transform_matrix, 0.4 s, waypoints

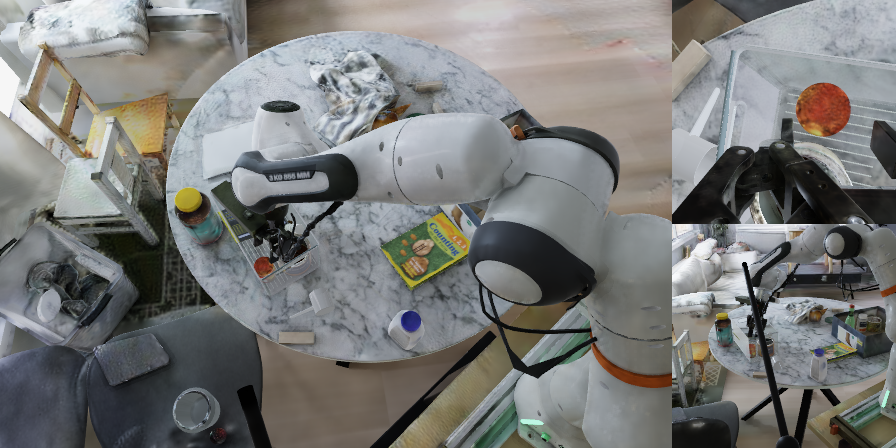R 609 256 99, -19 39 -90, 98 3 -19, 58. Camera 220 382 971, 35 -29 -89, -64 -76 0
matrix: 0.047 0.982 -0.185 0.609 0.921 0.029 0.389 0.256 0.387 -0.189 -0.903 0.099; gripper: 0.058

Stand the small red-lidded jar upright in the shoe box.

matrix: 0.082 0.965 -0.250 0.600 0.931 0.015 0.365 0.274 0.356 -0.263 -0.897 0.047
